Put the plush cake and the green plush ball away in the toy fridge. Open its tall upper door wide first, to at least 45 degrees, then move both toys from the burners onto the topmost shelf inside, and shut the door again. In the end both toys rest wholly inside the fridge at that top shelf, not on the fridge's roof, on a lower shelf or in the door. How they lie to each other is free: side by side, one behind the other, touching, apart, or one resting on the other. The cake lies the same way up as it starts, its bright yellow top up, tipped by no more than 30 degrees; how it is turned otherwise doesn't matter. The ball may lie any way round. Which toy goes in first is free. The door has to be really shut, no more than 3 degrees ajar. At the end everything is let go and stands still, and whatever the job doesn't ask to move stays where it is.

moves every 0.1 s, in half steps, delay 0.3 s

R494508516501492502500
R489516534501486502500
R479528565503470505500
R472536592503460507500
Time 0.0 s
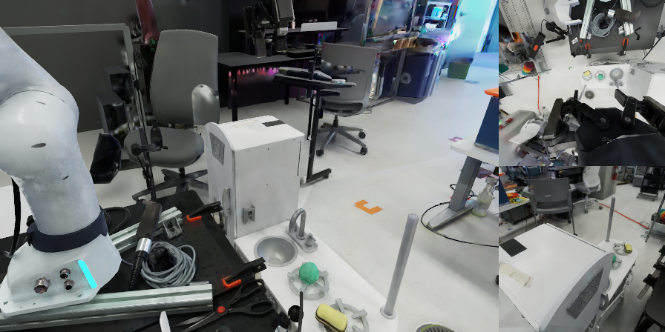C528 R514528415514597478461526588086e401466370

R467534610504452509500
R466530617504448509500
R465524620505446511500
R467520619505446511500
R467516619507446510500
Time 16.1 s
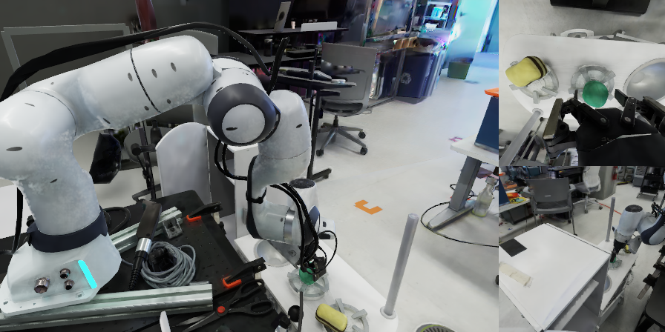C528 R550698435513599505445503584086e496541390

R510514511
R507512510502500499460
R504512509500500500460
R503512507500500500460
R502510504500500500460
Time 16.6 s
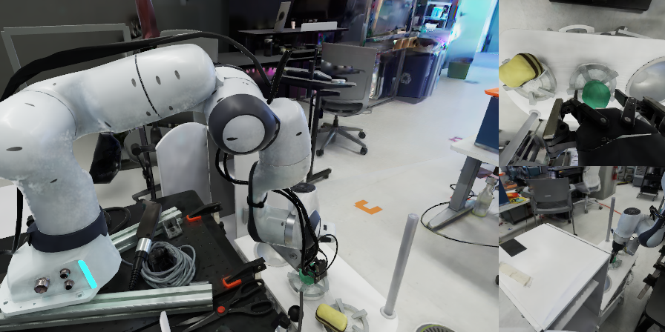C528 R551700435513599505445503584082e496545391

R501508502500500500460
R500504500500500500460
R498502501500500500460
R498502501500500500460
hold
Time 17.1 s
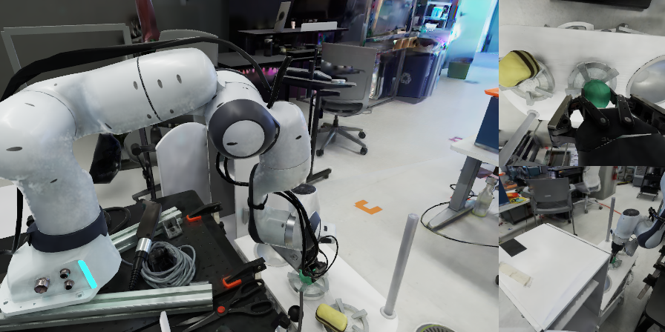C528 R552701436513599506445502584057e496546391

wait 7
R498484501
R496466502
R488436508497498499490
R482406513496498500490
R460372523490496498490
R440348528486496498490
R415342531481496498490
R400342527476496496490
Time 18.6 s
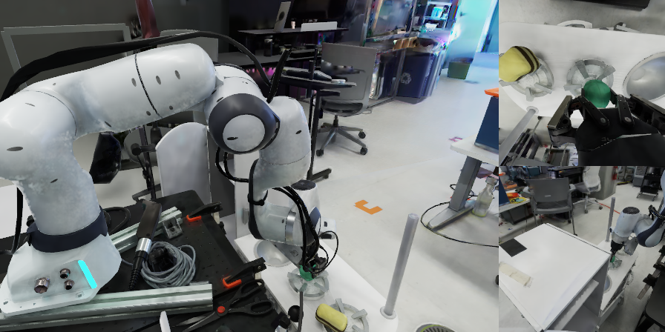C528 R552695440514599507444502583057e494540393

R385352523474496492490
R379362519475496489490
R373374515477496489490
R369382512480494485490
R366390510483494483490
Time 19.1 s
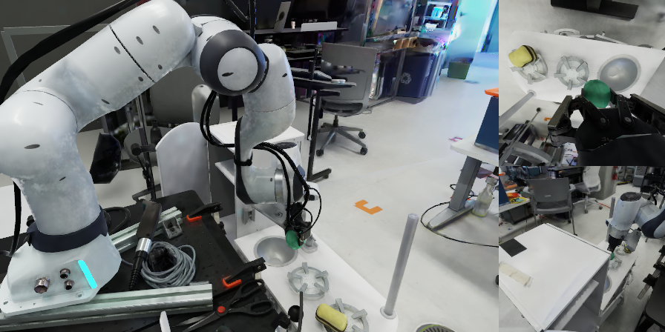C528 R537673454516599500439510579057e486519404

R364398506486494480490
R361406505490492478490
R361412505496492478490
R361420509502490475490
R363428513506490475490
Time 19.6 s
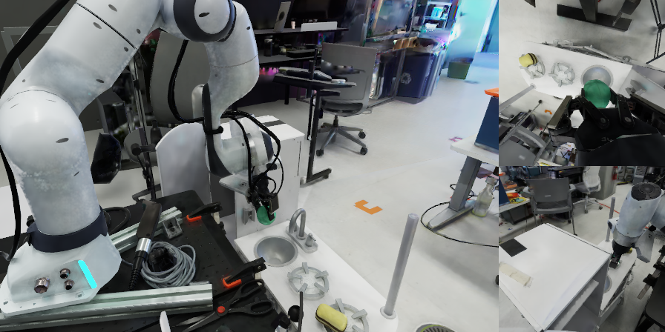C528 R512659464525597494435521573057e469502416

R369436526513488472490
R375440538518488472490
R393446559527486472490
R406452577534482473490
R436458594541480474490
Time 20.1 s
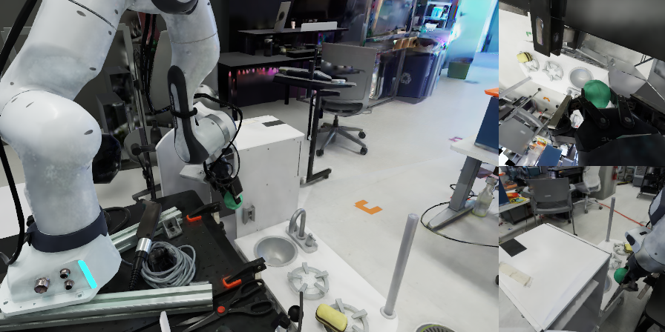C528 R485652474538592502431527567057e452493424

R461464606544480475490
R497468621547480478490
R519476632546480481490
R540486638544482482490
R551496639542482485490
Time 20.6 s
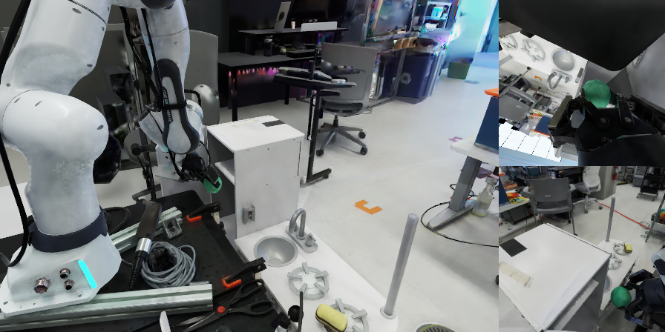C528 R471646494550581530426523563057e443492429

R555504638539484489490
R558512634538484491490
R551516620532486494490
R541520607529488495490
R528520588522490496490e554570512
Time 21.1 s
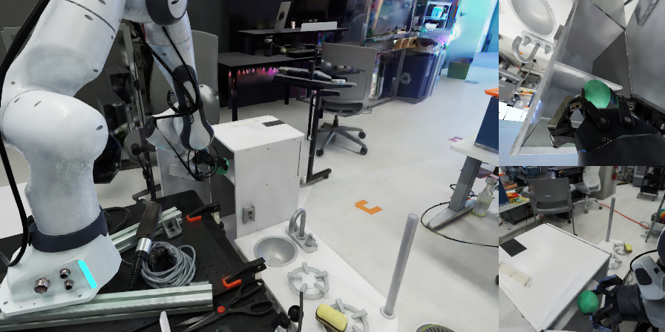C528 R479643521554563556420517558057e446500434

R519518575519492498490e552562507
R515514555515492500490
R515510542511494499490
R512502525506494499490
R507496515504496500490
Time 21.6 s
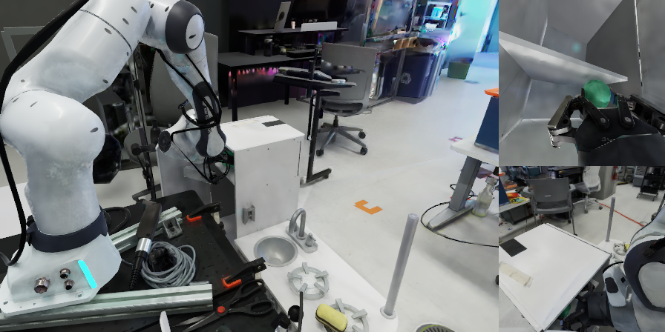C528 R484647538552552568418511555057e453512438

R503492505
R503490501
R502490499503496501521
R502490499503496501521
R503492497503498501521
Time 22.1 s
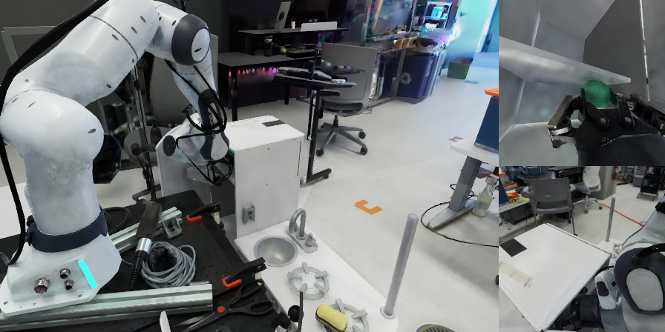C528 R485649542552550569417510555057e455517439

R502494495501500502515
R499494494501500502506
R496496495
R496496495
R496496495
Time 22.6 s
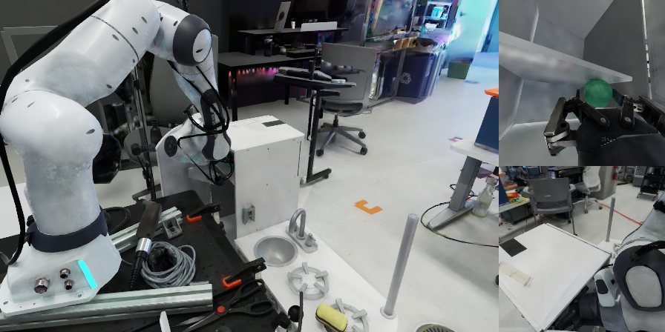C528 R486648542551549570417510554078e456517439

R497496495
R498494496
R501494497
R501494497
hold
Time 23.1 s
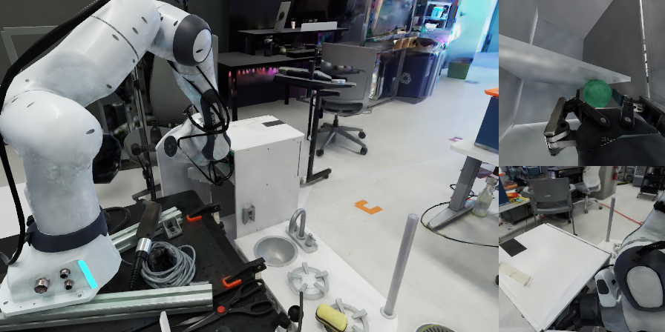C528 R485648542551550570416509554077e456516438

hold
hold
hold
hold
R495498485
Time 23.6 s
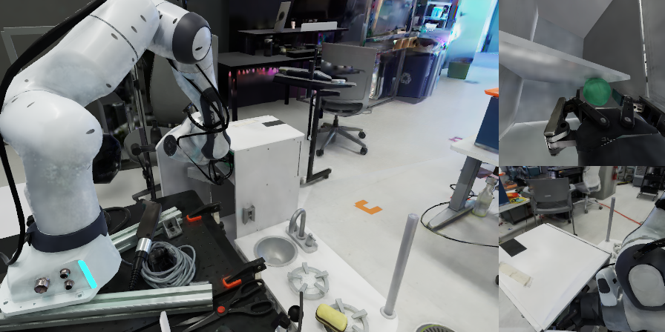C528 R485647541551549571416509554077e456515438

R488494470
R479484446498504501500
R473474429496506502500
R468464411495510503500e504434456
R466456399491514504500e504424447
R467452385488520508500
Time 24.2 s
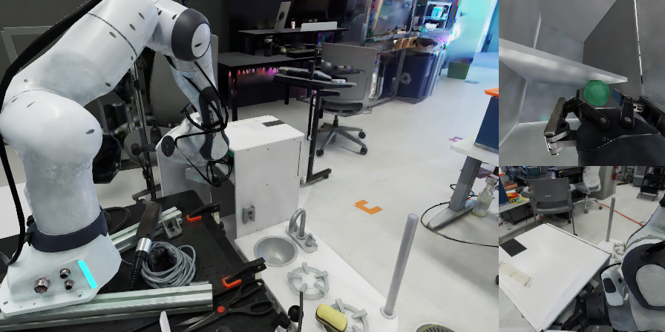C528 R483648537550551570416509554077e456513437

R471450375485524509500
R475448370485528509500
R478446367484530512500
R487448363483534517500e482414423
R498450358483538521500e483418415
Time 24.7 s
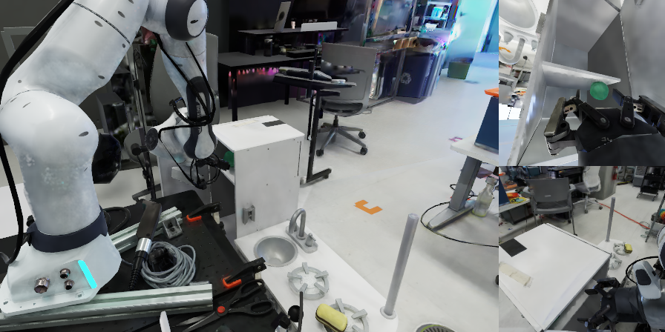C528 R476642516554560559423506564077e455499428

R521456356484542523500
R542462357486544522500
R563468365490544520500
R575476372491546519500
R590486381494546516506
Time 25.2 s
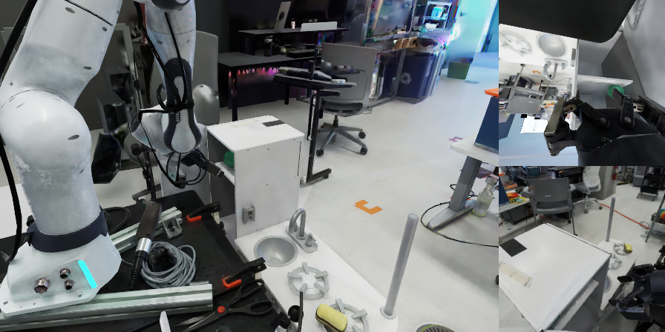C528 R477636490557572539442503581077e453487416

R600494387496546515506
R605504398496544515506e536496448
R607510404498544514500e544506453
R609518407496542515500
R613524415498540514500
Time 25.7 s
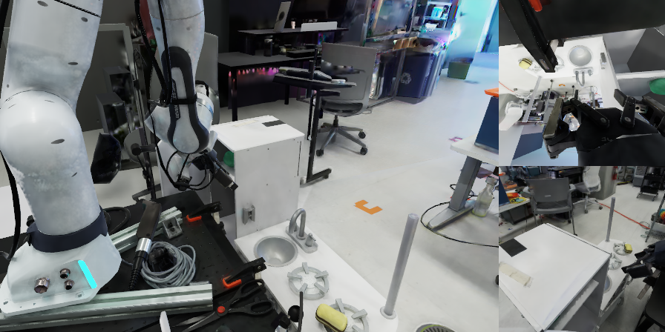C528 R493634468559578521466501594084e453481405

R613534421498540514500
R612544424498542514500
R610558424496542515500
R609566425498542514500
R607578426497544512500
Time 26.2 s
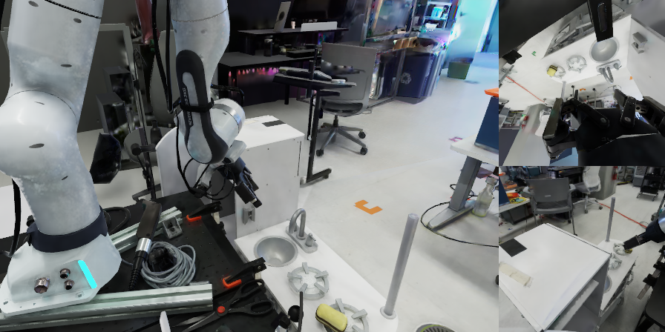C528 R513635447557582502495501600085e460482397

R605588427498546510500
R598602430495548504500
R593614430492548502500
R581626436489548496500
R571636443488550492500
